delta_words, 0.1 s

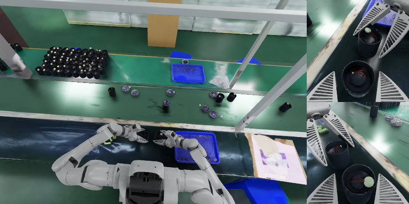R 63 1257 510, -65 62 44, 56 0 83, 89. L -42 1256 514, 62 76 18, 28 0 -96, 90. Camera 1301, 2 83 55, 100 -2 0

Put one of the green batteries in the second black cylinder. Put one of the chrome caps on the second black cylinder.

R right 7 up 29 near 3 tipaway 0 open 1 L left 15 up 26 near 5 tipaway 0 open 1
